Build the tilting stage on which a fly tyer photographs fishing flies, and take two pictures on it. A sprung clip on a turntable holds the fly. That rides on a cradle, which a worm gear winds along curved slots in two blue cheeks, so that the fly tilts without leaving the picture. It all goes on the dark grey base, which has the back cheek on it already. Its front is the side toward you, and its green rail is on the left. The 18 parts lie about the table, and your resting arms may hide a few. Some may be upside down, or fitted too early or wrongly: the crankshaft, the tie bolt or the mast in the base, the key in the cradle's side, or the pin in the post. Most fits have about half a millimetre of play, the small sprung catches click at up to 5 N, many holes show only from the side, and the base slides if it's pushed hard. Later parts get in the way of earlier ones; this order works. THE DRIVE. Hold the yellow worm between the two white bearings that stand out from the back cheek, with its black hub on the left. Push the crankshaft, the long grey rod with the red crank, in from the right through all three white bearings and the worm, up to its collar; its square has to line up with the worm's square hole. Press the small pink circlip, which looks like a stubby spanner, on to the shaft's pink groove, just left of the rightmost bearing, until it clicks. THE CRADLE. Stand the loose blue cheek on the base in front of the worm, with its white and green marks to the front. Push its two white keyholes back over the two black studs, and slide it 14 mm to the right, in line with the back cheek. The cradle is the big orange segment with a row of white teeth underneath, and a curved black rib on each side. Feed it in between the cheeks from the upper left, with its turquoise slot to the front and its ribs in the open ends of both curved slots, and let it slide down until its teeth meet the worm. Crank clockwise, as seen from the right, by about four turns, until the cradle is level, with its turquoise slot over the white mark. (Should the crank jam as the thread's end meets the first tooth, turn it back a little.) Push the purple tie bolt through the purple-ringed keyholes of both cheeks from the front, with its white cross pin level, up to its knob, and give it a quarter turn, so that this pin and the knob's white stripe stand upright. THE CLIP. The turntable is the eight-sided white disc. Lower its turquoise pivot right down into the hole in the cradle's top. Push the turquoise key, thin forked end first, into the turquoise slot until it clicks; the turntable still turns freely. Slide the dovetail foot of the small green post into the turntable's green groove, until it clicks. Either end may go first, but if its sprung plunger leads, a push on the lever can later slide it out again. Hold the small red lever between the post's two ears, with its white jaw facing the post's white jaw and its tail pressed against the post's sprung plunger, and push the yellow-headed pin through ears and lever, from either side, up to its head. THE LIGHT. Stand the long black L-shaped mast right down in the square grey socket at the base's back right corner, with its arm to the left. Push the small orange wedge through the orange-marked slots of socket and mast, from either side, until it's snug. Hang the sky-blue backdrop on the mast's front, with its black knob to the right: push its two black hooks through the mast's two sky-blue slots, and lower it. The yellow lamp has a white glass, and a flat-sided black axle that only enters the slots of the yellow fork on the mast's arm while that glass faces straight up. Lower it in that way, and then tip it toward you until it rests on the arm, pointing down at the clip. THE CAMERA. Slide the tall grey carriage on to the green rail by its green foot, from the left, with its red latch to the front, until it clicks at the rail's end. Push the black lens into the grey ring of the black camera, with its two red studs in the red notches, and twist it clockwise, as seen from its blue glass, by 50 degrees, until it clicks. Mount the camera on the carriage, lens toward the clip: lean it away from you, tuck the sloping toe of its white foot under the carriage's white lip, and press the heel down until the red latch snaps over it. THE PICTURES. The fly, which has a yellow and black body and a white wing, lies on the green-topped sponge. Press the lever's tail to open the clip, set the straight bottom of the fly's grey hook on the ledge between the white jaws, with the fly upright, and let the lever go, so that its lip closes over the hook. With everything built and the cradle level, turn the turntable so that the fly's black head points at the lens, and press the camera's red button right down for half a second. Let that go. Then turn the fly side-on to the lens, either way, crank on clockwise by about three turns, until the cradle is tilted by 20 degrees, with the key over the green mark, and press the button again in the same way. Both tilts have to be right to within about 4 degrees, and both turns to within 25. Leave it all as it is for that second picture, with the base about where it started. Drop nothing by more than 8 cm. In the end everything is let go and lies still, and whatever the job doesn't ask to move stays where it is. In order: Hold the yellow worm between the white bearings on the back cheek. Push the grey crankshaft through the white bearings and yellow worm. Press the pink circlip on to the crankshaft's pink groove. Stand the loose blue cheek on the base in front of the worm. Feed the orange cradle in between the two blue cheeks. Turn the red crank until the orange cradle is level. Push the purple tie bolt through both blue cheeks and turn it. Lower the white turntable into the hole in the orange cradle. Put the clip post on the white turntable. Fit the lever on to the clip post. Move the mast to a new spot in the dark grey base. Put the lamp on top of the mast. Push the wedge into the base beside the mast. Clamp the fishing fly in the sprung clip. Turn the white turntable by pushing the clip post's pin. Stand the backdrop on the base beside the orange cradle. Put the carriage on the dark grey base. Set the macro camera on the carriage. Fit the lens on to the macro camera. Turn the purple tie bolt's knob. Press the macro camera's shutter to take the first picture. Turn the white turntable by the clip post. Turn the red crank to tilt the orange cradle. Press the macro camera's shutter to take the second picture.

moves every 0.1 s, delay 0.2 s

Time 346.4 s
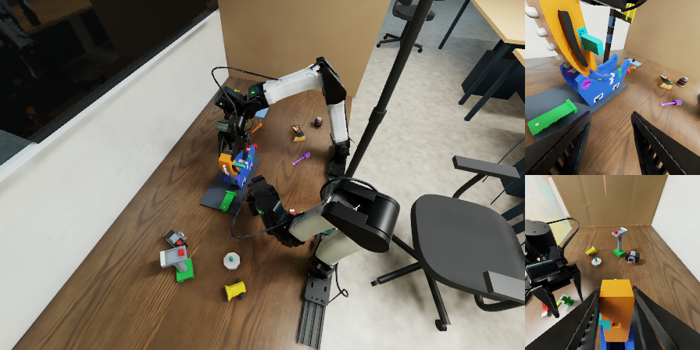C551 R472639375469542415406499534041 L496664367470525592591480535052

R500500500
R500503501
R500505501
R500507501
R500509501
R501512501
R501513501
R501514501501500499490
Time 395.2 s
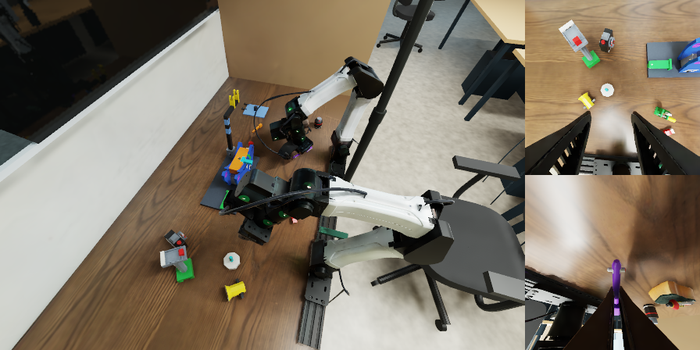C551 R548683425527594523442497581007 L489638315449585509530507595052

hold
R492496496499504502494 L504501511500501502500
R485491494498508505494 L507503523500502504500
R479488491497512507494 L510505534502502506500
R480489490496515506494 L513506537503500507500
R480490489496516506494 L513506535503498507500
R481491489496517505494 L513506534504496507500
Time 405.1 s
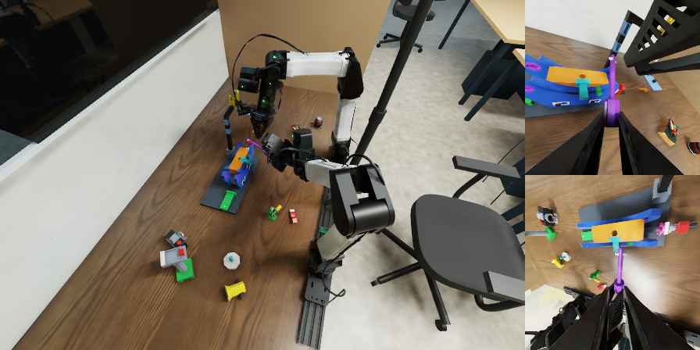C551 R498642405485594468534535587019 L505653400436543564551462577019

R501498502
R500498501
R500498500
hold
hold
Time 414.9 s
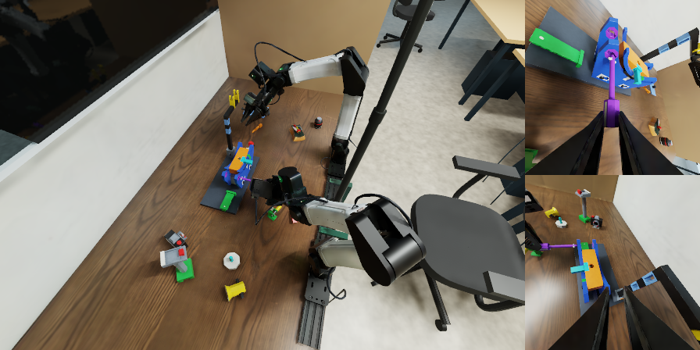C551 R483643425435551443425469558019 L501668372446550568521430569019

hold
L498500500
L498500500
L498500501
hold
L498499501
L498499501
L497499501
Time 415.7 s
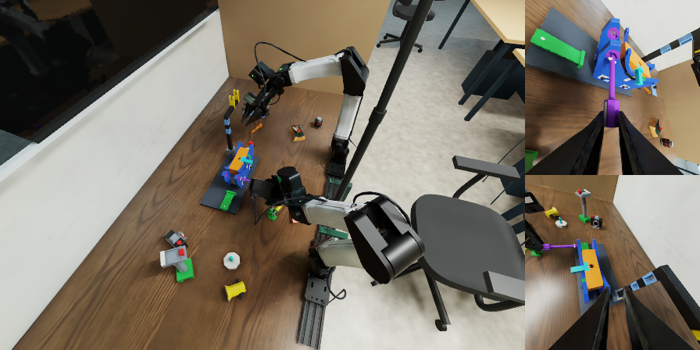C551 R483643425435551443425469558019 L501668372446551567521431569019

L497499501
L497499501
L498500501
hold
hold
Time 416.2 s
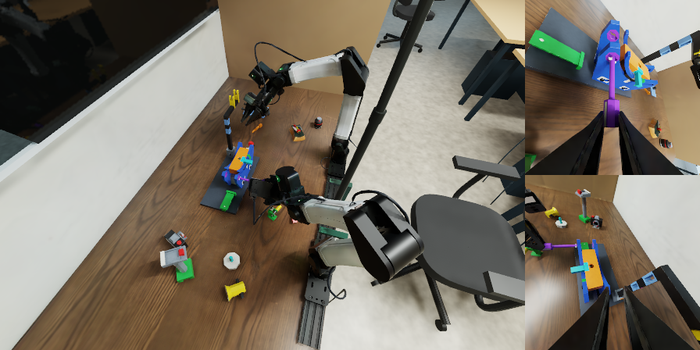C551 R483643425435551443425469558019 L500668373446551567520430569019

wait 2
L498500500
L497500501
L497500501
L497500501
L496500501
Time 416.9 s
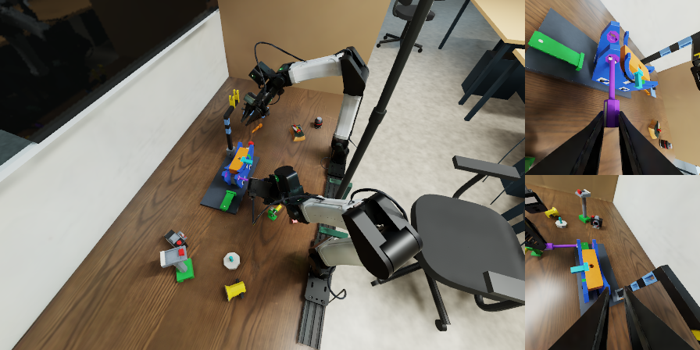C551 R483643425435551443425469558019 L499668373446551567520430569019

L496500501
L496500501
L496500501
L498500501
hold
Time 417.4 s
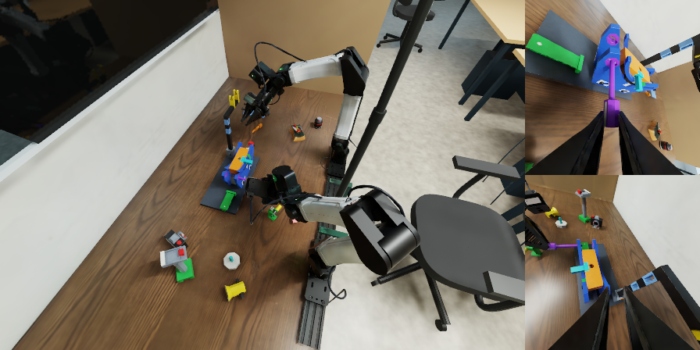C551 R483643425435551443425469558019 L497668374446551567520430569019

hold
hold
L497500501
L493500502
L491500503
L491500503
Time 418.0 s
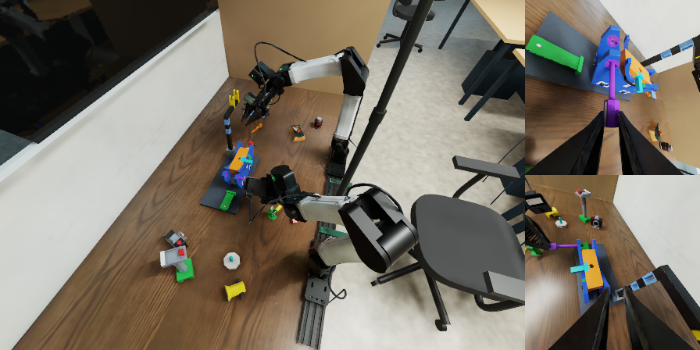C551 R483643425435551443425469558019 L496668374446551567520430569019

L495500502
L495500501
L494500502
L495500502
L494500502500501501490
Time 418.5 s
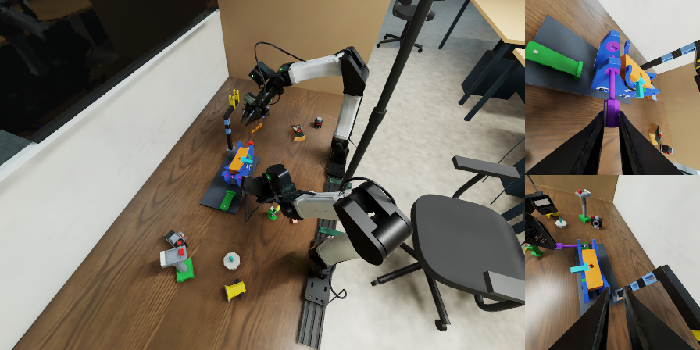C551 R483643425435551443425469558019 L493668375446551567520430569019

L494500502
L495500502
L497500501
hold
hold
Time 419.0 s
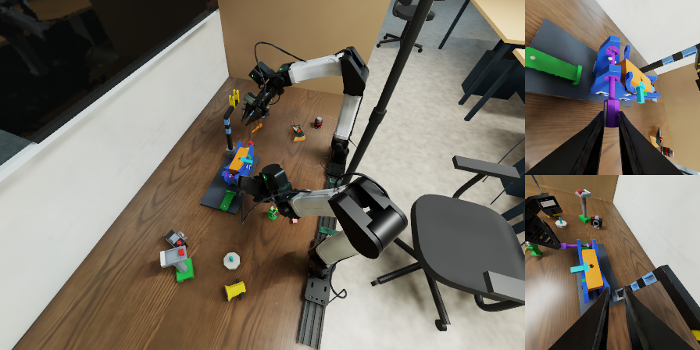C551 R483643425435551443425469558019 L491668376446551568520430569019

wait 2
L499500501
L498500501
L497500501
L497500501
L497500501
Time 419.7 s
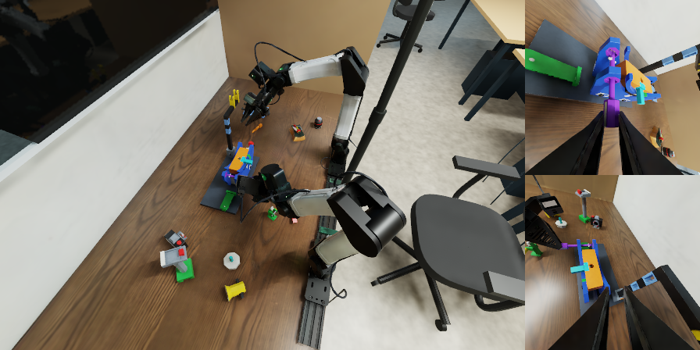C551 R483643425435551443425469558019 L490668376446550568521430568019

L498500501
L498500501
L498500501
L498500501
L498500501
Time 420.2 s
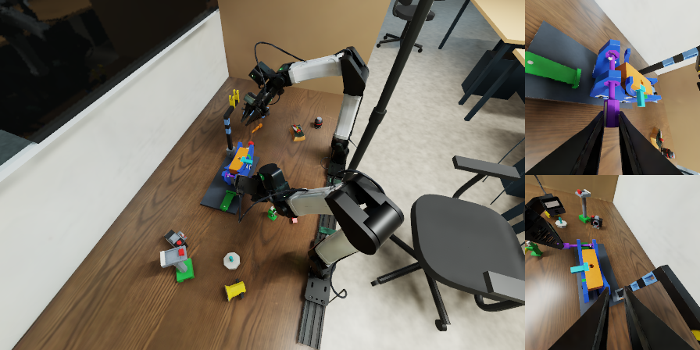C551 R483643425435551443425469558019 L489668376446550568521430568019

L498500501
L497500501
L497500501
L497499501
L497500501
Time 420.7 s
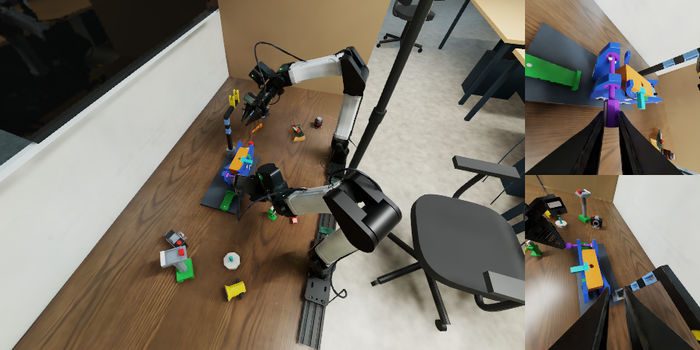C551 R483643425435551443425469558019 L487668377446550568521430568019

L496500502
L497500501
hold
hold
hold
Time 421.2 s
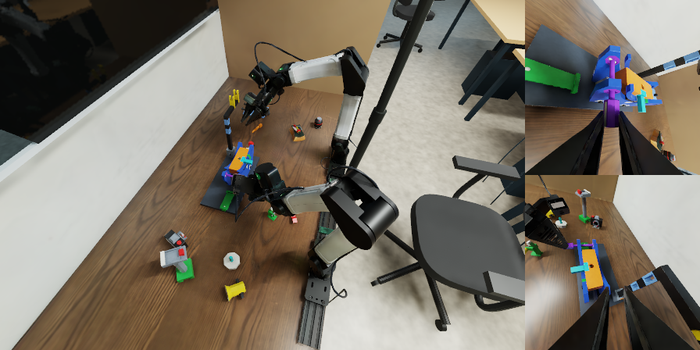C551 R483643425435551443425469558019 L486668377446550568521430568019

hold
L498500501
L497500501
L496500501
L496500501
L495500502
L495500502
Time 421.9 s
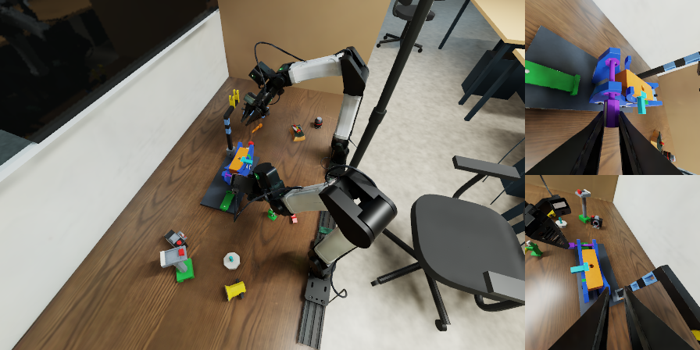C551 R483643425435551443425469558019 L485668377447550568521430568019

L495499502
L496500501
L497500501
hold
hold
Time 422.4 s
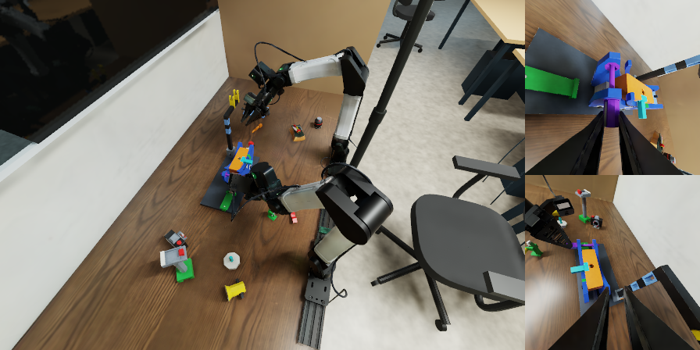C551 R483643425435551443425469558019 L483668378447551568521430568019

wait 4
L500500500496500501506
L500500500492500503500
L500500500485500505500
L501500500481499507500
L500500498478498509500
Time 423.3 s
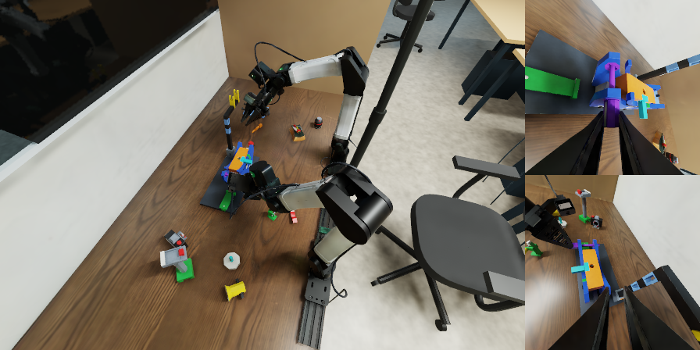C551 R483643425435551443425469558019 L483668378447555565522435572019

L501501498477499510500
L500501498476499510500
L500500498476499510500
L500500498476499510500
L500501498476499511500
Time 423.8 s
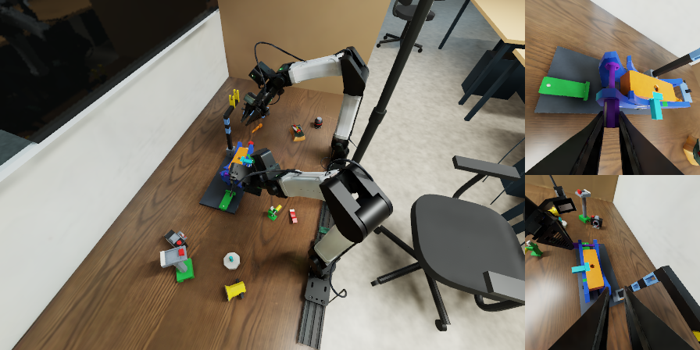C551 R483643425435551443425469558019 L482668378442567546527462588019

L501501498476499511500
L500500498476499510500
L500500497476500510500
L500500497476500510500
L500500498476500511500
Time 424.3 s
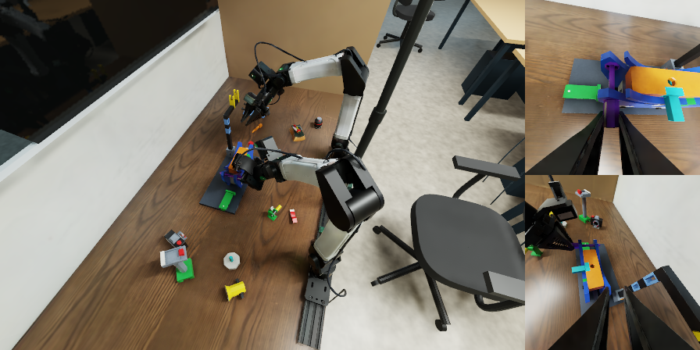C551 R483643425435551443425469558019 L483667378435572524530495595019

L501500498475500511500
L501500497476500511500
L501500498476500510500
L501500498476500510500
L501500498476500510500
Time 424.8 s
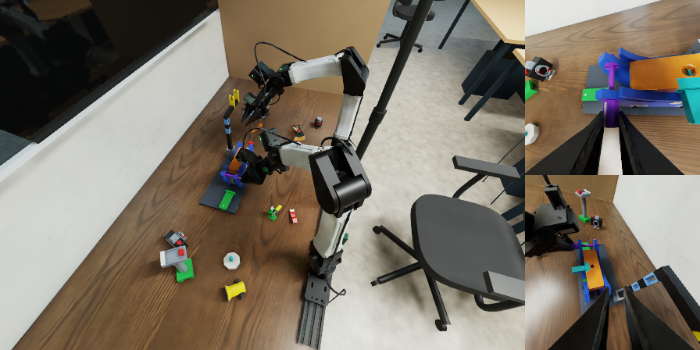C551 R483643425435551443425469558019 L483667379427569502529528592019

L501500498476500510500
L501499498476500510500
L501500498478501510500
L501500498480501510500
L501500499484500508500
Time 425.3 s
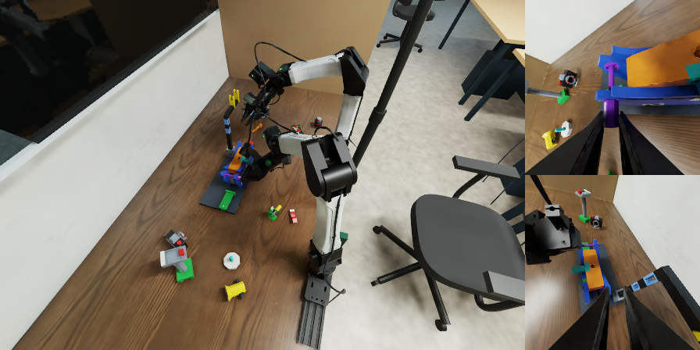C551 R483643425435551443425469558019 L483667379421558481525559577019

L501500499487500507500
L502500500492500505500
L503500501496501504500
L503500501498501503500
L503500501498501502500
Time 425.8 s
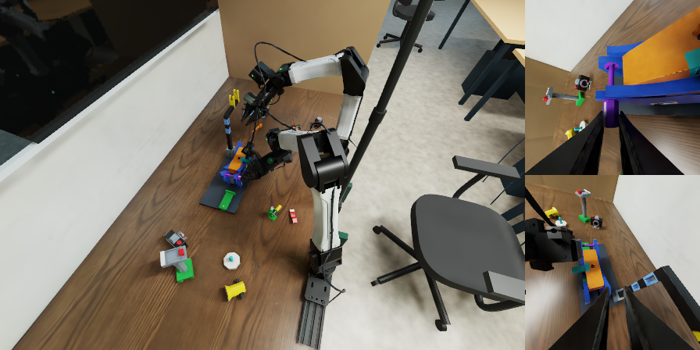C551 R483643425435551443425469558019 L483667379418550473521571567019

L502500500498501502500
L502500501498501503500
hold
hold
hold
hold
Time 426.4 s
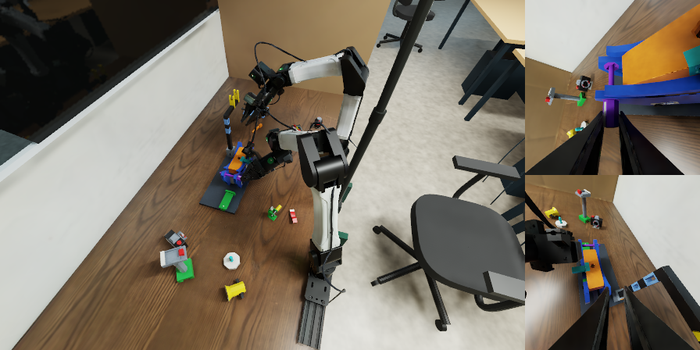C551 R483643425435551443425469558019 L483667379417548473521573565019

hold
hold
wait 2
L500500500501500499500
L500500500501500499514
hold
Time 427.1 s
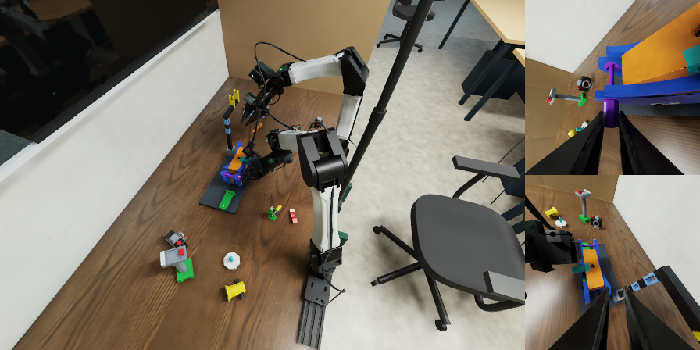C551 R483643425435551443425469558019 L483667379417548472520573565019

L501500499500500499496
L501500499500500499492
L501500499500500499494
hold
hold
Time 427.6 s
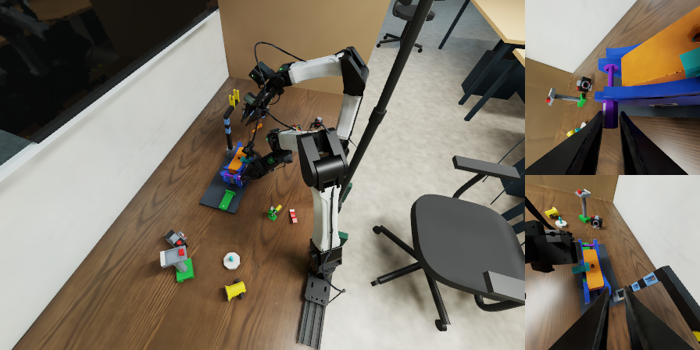C551 R483643425435551443425469558020 L483667379416548473520573566022

hold
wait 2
L501500499500500499510
L501500499500500499510
L500500499500500499505
hold
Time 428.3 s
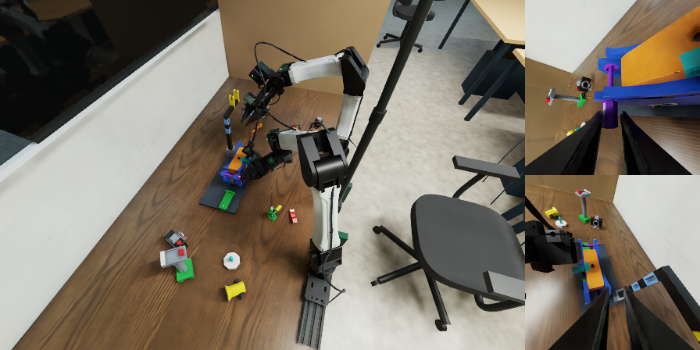C551 R483643425435551443425469558020 L483667379417548473520572566030

hold
hold
L504496501
L509493502
L513490506
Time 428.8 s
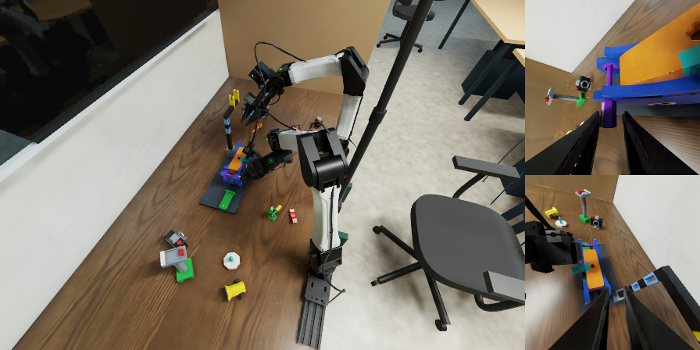C551 R483643425435551443425469558020 L483668379417549472521573565030

L514487512505500502500
L512486514507499502500
L509488512506499502500
L507490511506499502500
L506492510505499501500
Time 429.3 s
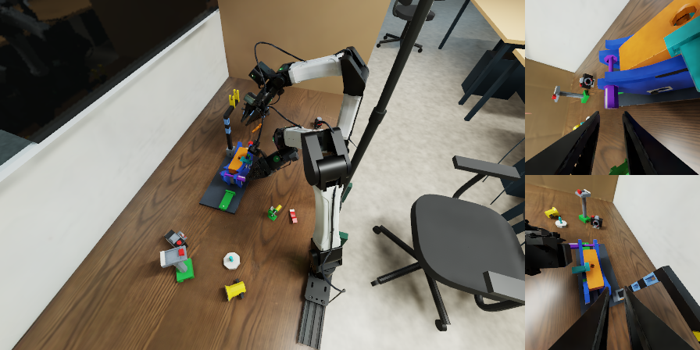C551 R483643425435551443425469558020 L489665379417548472522575562030

L506492510505499501500
L506492511505499501500
L506493510504499501500
L504495510504499501500
L502498509504499501500
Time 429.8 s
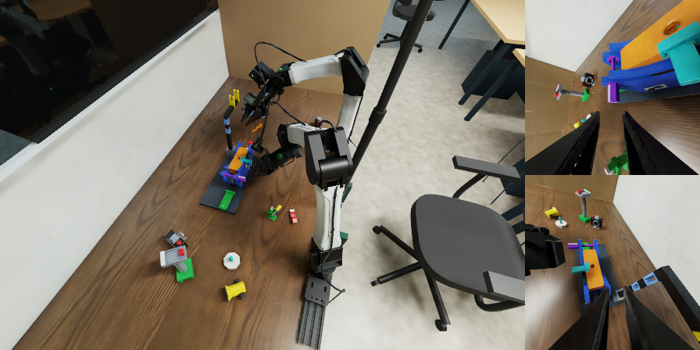C551 R483643425435551443425469558020 L492662380417549472522574564030

L500500508503500501500
L500500507
L500500507
L500500506
L500500506
L500502504
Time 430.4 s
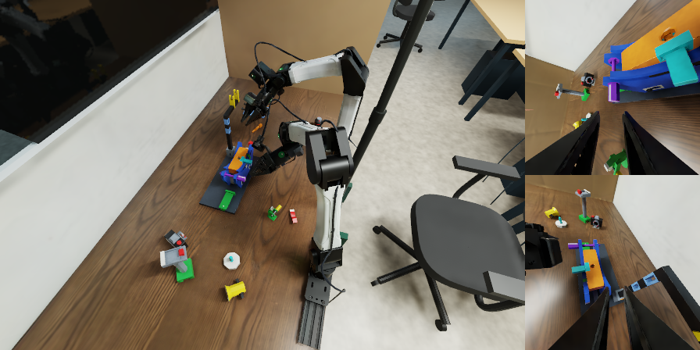C551 R483643425435551443425469558020 L492661381417549473521573565030

L500502503
L500502501
hold
hold
hold
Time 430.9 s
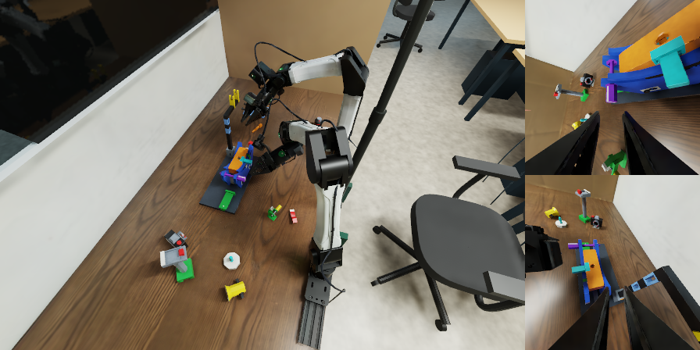C551 R483643425435551443425469558020 L492662382417549473521573565030

R506500503500504497500 L498503490502497501500
R512500506500507494500 L497506480505494502500
R521499509499512490500 L496510466508490503500
R528497512499517488500 L495507456512486504500
R530495514499520487500 L492501452517483506500
R530497517499523485500 L491499451519481507500
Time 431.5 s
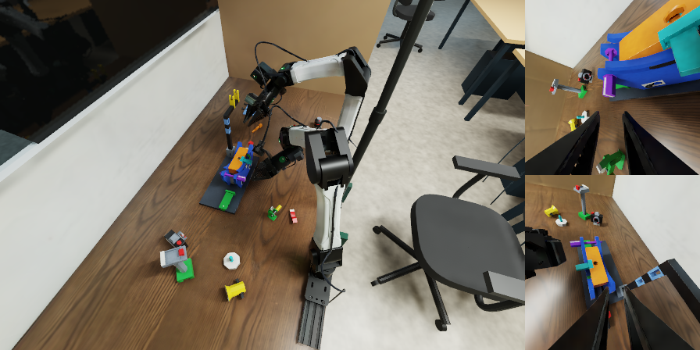C551 R488644425436556447426475563020 L493667375418548470516570569030

R529500518499524484500 L493501452519481508500
R528502518499526484500 L494503452519480508500
R528502519499527485500 L495503452519480508500
R529502519499527486500 L495503451519480508500
R529503519499528486500 L497503451519481509500
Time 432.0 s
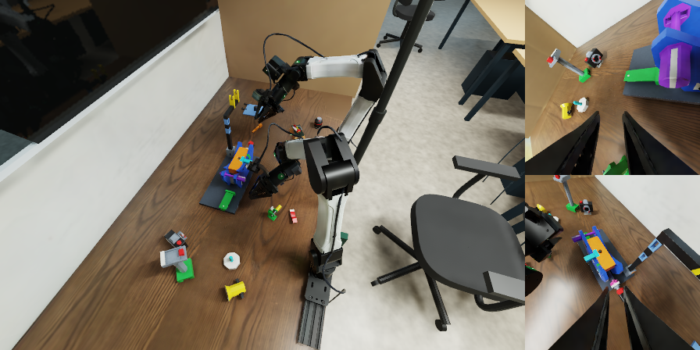C551 R498642429436568464441486579020 L490670358421549462493554584030

R529503519499528487500 L498504451518481509500
R529503518499529488500 L499504451517481509500
R529503518499529489500 L499504450516481510500
R530503518499530489500 L499504450516481510500
R530503518499530490500 L499505450516481510500
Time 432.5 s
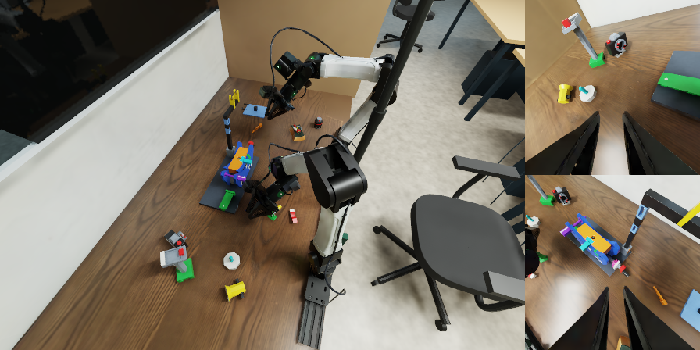C551 R508641433439577483466493594020 L489673341426549454467533589030

R530503518500530491500 L496506451515481511500
R530504518500530492500 L494508452513482511500
R522504514500523494500 L496505464508488507500
R521504513501522495500 L494504468505490505500
R521504512501520495500 L491505473504492505500
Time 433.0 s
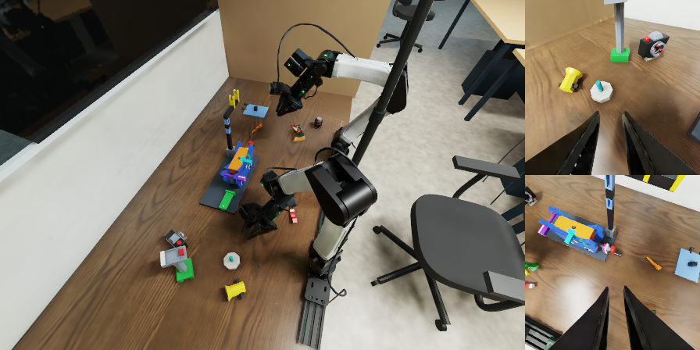C551 R518641439445583502496495600020 L487677325431550448444509583030

R522503510501519495500 L492507472503492504500
R521502510501518497500 L494506475499496501500
R519502509501517497500 L495505478497498499500
R518503508501515498500 L497504481496499498500
R516503507501513498500 L498504483496500497500
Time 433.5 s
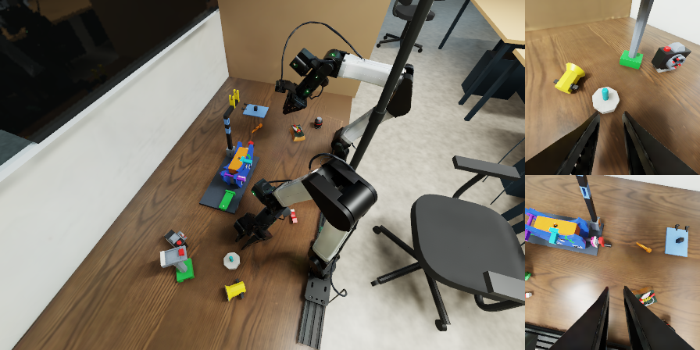C551 R524641442450586513515494599020 L482680319432550446437497577030

R513504505501510498500 L500504485496500497500
R512504505500509498500 L503503487496500497500
R513504505500509498500 L505503489496500497500
R514503505501509498500 L505503489497500497500
R513503506501508499500 L505503490497500498500
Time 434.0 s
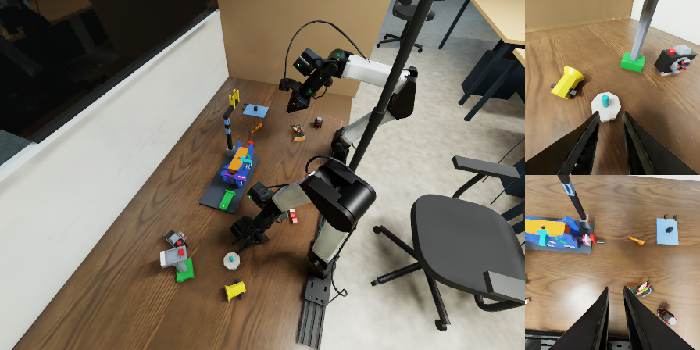C551 R528641443453586519525493597020 L480680317432550446437498577030

R510503505501507499500 L505503490497500498500
R508504504500505499500 L503501492
R507505503500505499500 L501498495
R506504503500504499500 L500497498
R506504503500504499500 L500498500
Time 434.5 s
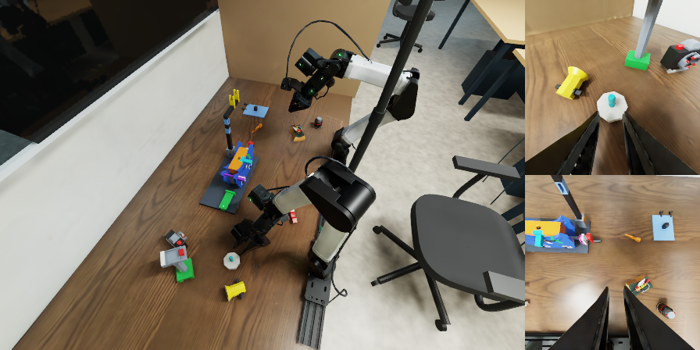C551 R529640444454586521529492595020 L482682315433550444437502577030

R506504503500504499500
R505503502500503499500
R503502502
R502501501
hold
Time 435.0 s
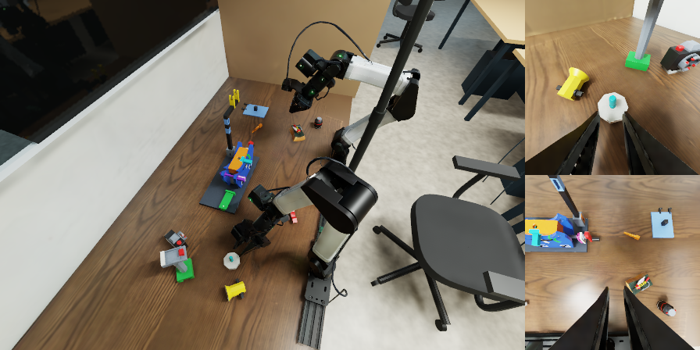C551 R530641444455587522531492595020 L482681315433550445437502578030

hold
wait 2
L499498501502498498500
L499498502505496496500
L497494505509492494500
L494491511514489493500
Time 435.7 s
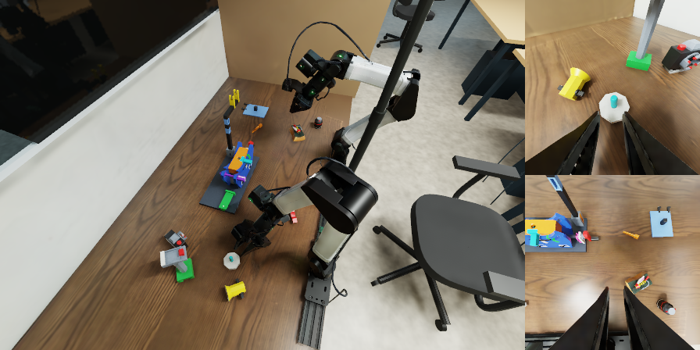C551 R531641444456587523532492595020 L483681313435551443436505577030

L493490513517486494500
L493492515518484494500
L494498512516485494500
L494504510514486494500
L496510505510490495500
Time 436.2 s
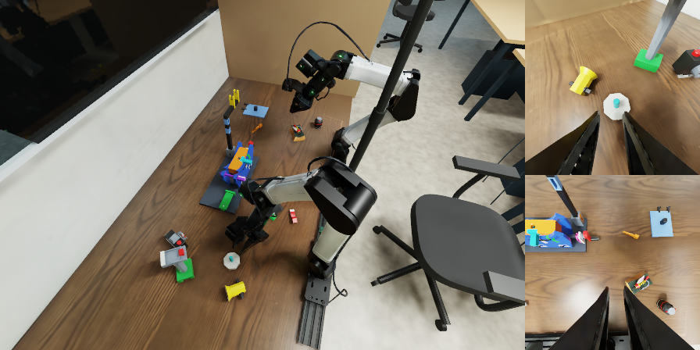C551 R531641444456587523532492595020 L481675315451564441425503566030

L496511503507494497500
L496511501504497497500
L495511500502499497500
L496512500502499497500
L498510500501500497500
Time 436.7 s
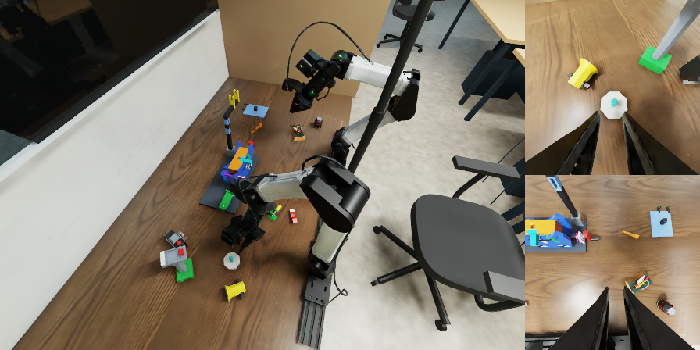C551 R531641444456587523532492595020 L480677314457569442419499559030

L500509501500501496500
L501509501499501496500
L502509500499501495500
L502509500500501496500
L502509501500501496500
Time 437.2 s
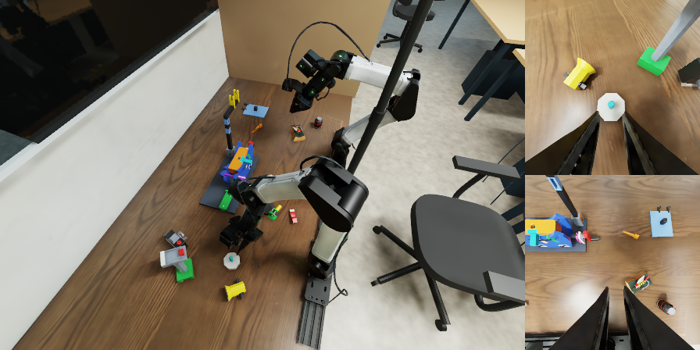C551 R531641444456587523532492595020 L479678314457569442419498558030

L502507501500500496500
L501505500
hold
hold
hold
